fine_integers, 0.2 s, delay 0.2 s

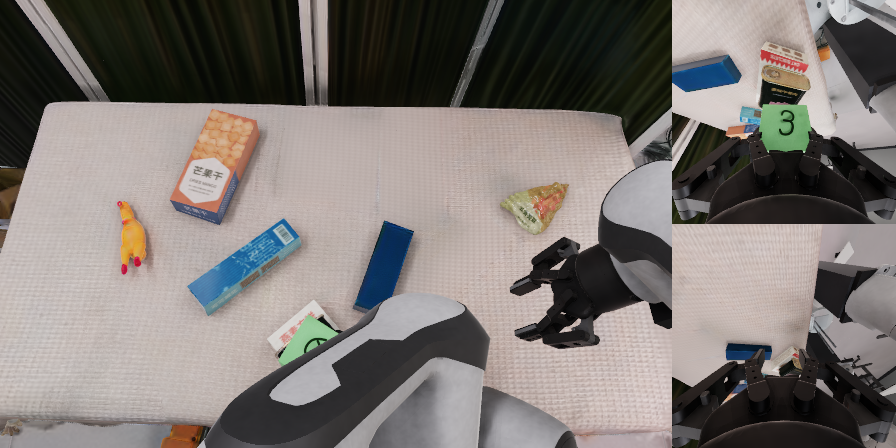R 318 -278 191, -11 48 -87, -98 10 18, 54. L 257 -12 172, 37 57 -74, -84 54 -1, 57. Camera 168 -22 837, 39 -1 -92, -1 -100 0
31846,-27811,19063,-18418,21411,6544,5421,25718,-1244,17173,-11796,21474,4496,5699

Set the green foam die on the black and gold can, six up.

31842,-27811,19064,-18408,21414,6557,5416,26466,-1280,12983,-11590,21160,4759,1695
